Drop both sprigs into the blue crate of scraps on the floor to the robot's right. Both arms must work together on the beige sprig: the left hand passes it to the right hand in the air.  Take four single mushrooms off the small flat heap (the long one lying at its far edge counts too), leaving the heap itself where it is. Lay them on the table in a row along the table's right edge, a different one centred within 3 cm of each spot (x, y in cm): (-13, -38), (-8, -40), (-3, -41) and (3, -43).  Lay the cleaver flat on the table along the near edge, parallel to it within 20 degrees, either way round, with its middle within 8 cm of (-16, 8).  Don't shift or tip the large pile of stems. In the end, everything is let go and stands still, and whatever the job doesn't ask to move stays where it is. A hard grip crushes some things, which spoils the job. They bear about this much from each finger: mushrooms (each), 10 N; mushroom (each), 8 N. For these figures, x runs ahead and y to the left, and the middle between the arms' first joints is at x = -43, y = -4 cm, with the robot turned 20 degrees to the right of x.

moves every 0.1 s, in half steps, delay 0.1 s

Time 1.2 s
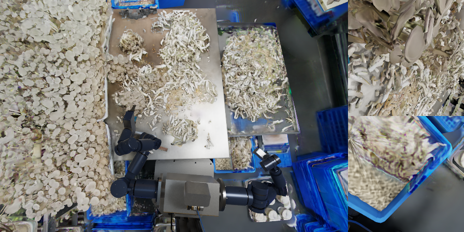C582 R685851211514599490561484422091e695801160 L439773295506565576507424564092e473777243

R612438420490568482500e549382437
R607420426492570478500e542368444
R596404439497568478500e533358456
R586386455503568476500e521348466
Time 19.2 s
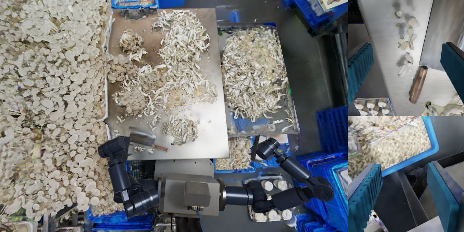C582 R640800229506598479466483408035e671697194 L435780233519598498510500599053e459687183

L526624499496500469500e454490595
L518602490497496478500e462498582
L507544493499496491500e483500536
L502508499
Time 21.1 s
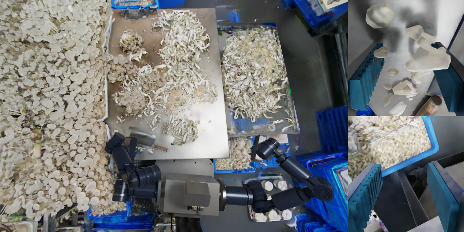C582 R640800229506598479466483408035e671697194 L444809232534594497510500600030e462693205

hold
hold
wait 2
L500480500
L500462500
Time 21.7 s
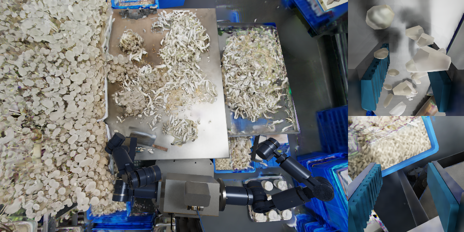C582 R640800229506598479466483408035e671697194 L444807232534594497510500600028e462692203

L498442501
L498428501e482474432
L500456500e479478452
L501488502
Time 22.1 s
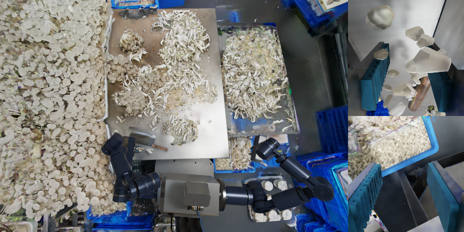C582 R640800229506598479466483408035e671697194 L443797232534594497509500600028e462690195

hold
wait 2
L501500504e503502501
L505498518498502504500e502502503
L513494540498504508500e505502507
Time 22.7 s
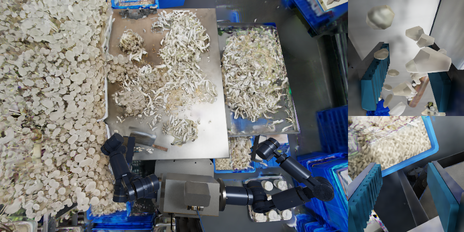C582 R640800229506598479466483408035e671697194 L444796234533594496510500599028e461689194

L525492558500508510500e504502509
L543492570499510513500e505502514
L566492578501510512500e507504517
L592490580503512508500e508506522
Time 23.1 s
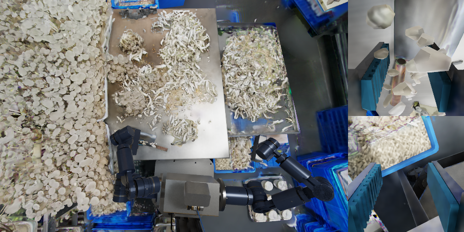C582 R640800229506598479466483408035e671697194 L454794248525597494515502599028e462689197

L618492572502512503500e509506523
L642492558503512501500e509508523
L657490540501512497500e510508522
L665488520500512493500e512510521
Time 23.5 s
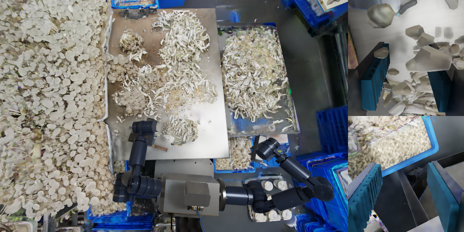C582 R640800229506598479466483408035e671697194 L483792261524597493523501597028e464691201

L661488501500510490500e511508516
L648484485499508488500e509508513
L623484478498506489500e508506512
L592486478497504492500e507506510
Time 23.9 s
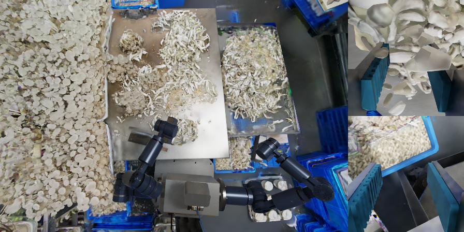C582 R640800229506598479466483408035e671697194 L513788259531595491528500596028e466692204

L553492485e505504507
L520496494e502502503
L504500499
hold
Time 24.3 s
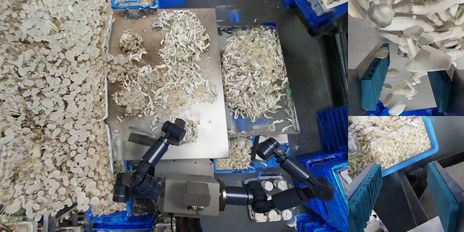C582 R640800229506598479466483408035e670696194 L520787257533594490529500596028e467693205

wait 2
R483498514506502501500e491494501
R433490551517502507500e466484514
R364476592529502517500e436474530
R297464611534500528500e406470540
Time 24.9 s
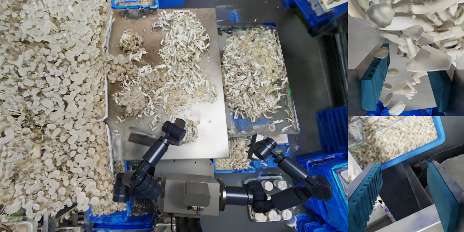C582 R625797240500600491466492407035e663694197 L520787257533594490529500596028e467693205

R243454602535498537500e386470542
R207444576531498542500e375476538
R203442538523496545500e373486531
R227448502513494544500e387494522
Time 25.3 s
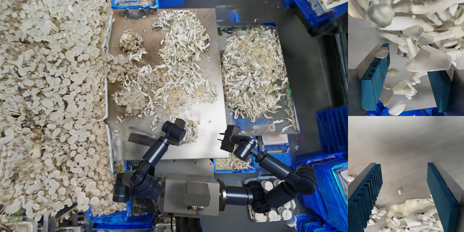C582 R567785257470594514467503406035e641689204 L520787257533594490529500596028e467693205

R285458481506494537500e410500514
R369476479503496522500e444502507
R450492491501500509500e477500501
R491498497
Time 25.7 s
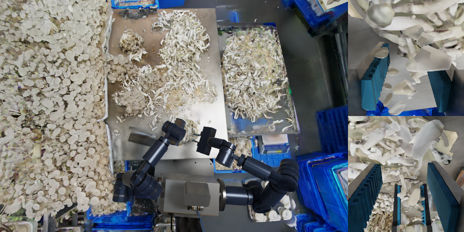C582 R536780254453587516469500405035e627689206 L520787257533594490529500596028e467693205

hold
hold
hold
R486522505e482508513
R464564511e452520529
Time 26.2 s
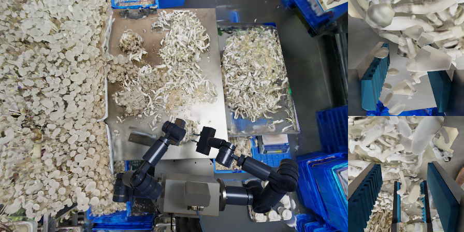C582 R535781254452586516468500405035e625689207 L520787257533594490529500596028e467693205

R461572507e446522530
R480538499e471512515
R494508499
hold
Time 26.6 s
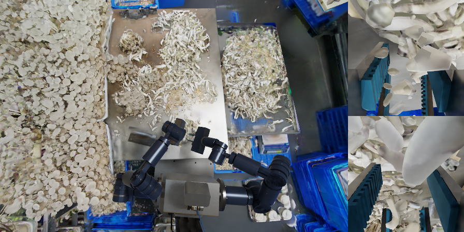C582 R530791254453587515469499405035e619692210 L520787257533594490529500596028e467693205

hold
hold
R500500500500500500479
R500500500500500500479
R500500500500500500492
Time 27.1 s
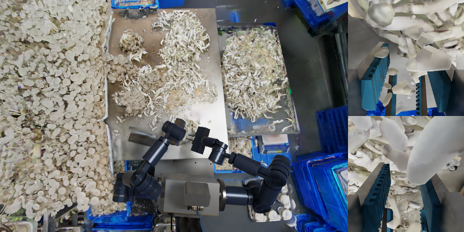C582 R530791254453587515469500405020e619692210 L520787257533594490529500596028e467693205

hold
hold
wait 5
L499500498499500498516
L500500500499500498516
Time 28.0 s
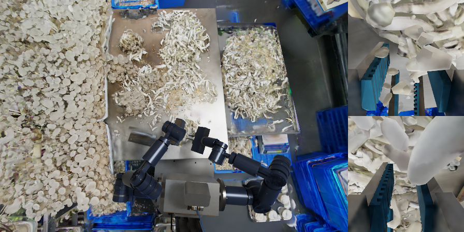C582 R530791254453587515469500405017e619692210 L520788257532594490529500596039e467693205

hold
hold
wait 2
L494480502
L485460503
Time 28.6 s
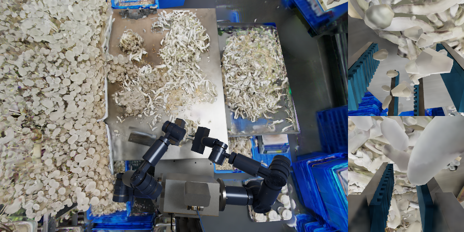C582 R530791254453587515469500405017e619692210 L520787257533594490529500596044e465692206

L477436506
L472418509e439476510
L483450507e451482514
L496486501
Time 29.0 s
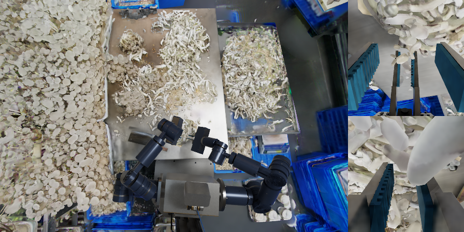C582 R530791254453587515469500405017e619692210 L516774259533594490528500596044e459689206

hold
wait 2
R531502510503500493500e509496496
R613506529507502478500e537482477
R714506539508506463500e572470450
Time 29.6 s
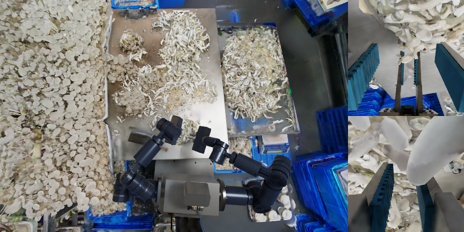C582 R540791257459589518468504405017e624690206 L515773259533594490528500596044e457689206

R793502524505512455500e603464424
R830498481497514453500e623470403
R824500427486512459500e628484390
R777508380478510472500e624502388
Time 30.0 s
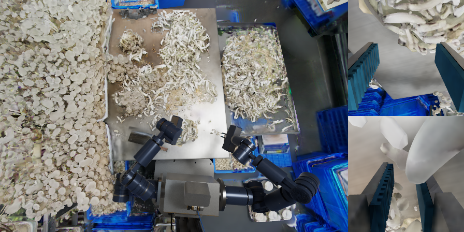C582 R606792253492598517465513407017e645685190 L515773259533594490528500596044e457689206

R710518360474506484500e611516397
R638522376475502493500e586524421
R572514418484500499500e552518452
R524504469494500502500e520508479
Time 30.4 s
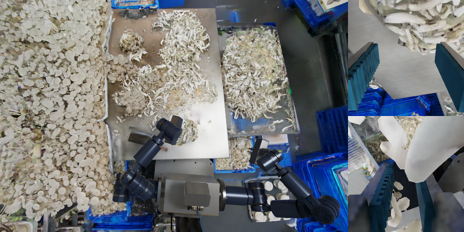C582 R638796228500600500463500407017e662687174 L515773259533594490528500596044e457689206

R504500495
hold
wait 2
R503510505e498500511
R513536518497504499500e499504537
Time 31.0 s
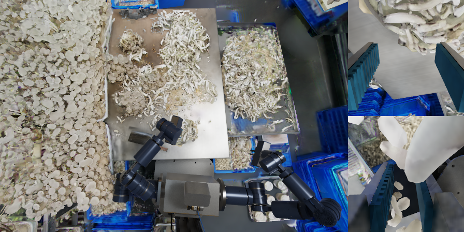C582 R639797228500600500464500407017e664689175 L515773259533594490528500596044e457689206

R524568532494508499500e500512573
R538602537492508498500e502524601
R550632534490508500500e501538621
R560652520488508496500e501554628
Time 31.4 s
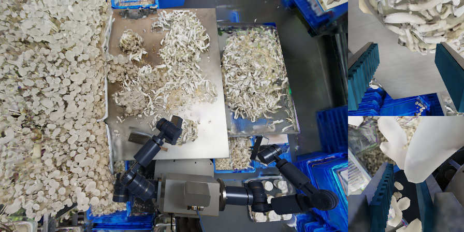C582 R645813235500600496459496409017e664692189 L515773259533594490528500596044e457689206

R567662498487506495500e501570628
R565660475487500495500e500582616
R561646458487496495500e501586599
R552624449488496496500e500582580
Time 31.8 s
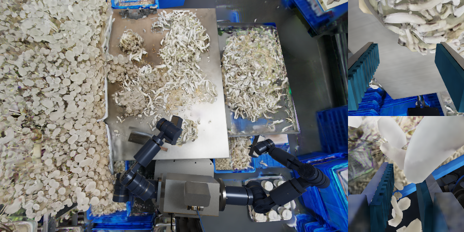C582 R659846233504599487457490410017e665706213 L515773259533594490528500596044e457689206

R539592454491496497500e500566556
R522554468494496499500e500542532
R508520487e501516512
R503504498
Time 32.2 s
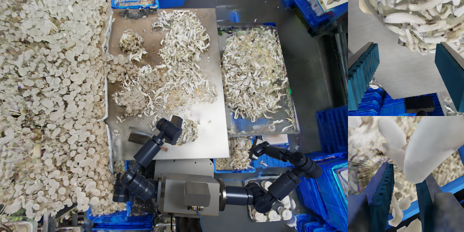C582 R666862225506598481459485410017e665718224 L515773259533594490528500596044e457689206

hold
hold
hold
R499500498500500500520
R500500500500500500520
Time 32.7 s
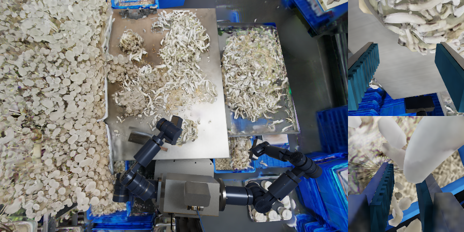C582 R666862226506598482459486410023e665719224 L515773259533594490528500596044e457689206

R498500501500500500506
hold
hold
hold
